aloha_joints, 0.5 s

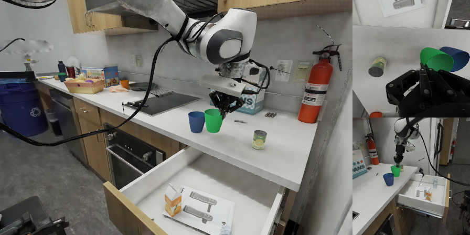R joints -11 35 -1 -82 15 126 -22, 749 -119 302, 20 16 -97, -4 99 15, 3. Camera 162 -385 537, 71 61 -37, 65 -76 0
[-0.198, 0.611, -0.016, -1.438, 0.259, 2.206, -0.381, 0.03]

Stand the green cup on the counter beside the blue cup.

[-0.176, 0.678, -0.032, -1.378, 0.232, 2.195, -0.338, 0.00]
